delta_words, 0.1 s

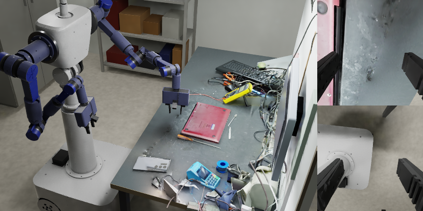R -353 1108 1410, 11 99 -3, -25 0 -97, 51. L 98 1168 1645, 0 100 0, -98 0 19, 57. Base. Head 0 36. Camera 1272, 0 56 83, 100 0 0

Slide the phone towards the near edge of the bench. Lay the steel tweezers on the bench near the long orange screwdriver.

R close 1 L right 0 tipaway 0 close 1 B510500500
